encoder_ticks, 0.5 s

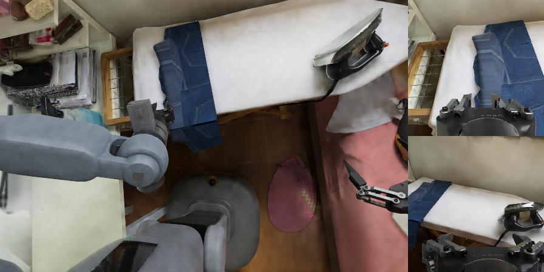R joints -128 50 109 123 51 -34 -52, 304 -437 276, 74 34 -58, 42 -91 0, 103. L joints 137 72 -93 -119 -148 -24 -86, 442 59 142, 56 22 -80, 15 -97 -16, 34. Camera 288 -195 748, 9 19 -98, 2 -98 -19
591,2620,3292,3446,2624,1657,1453,103,3610,2869,986,694,359,1780,1069,34

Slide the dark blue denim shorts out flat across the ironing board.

591,2620,3292,3446,2624,1657,1453,103,3616,2921,1030,741,335,1745,1104,32
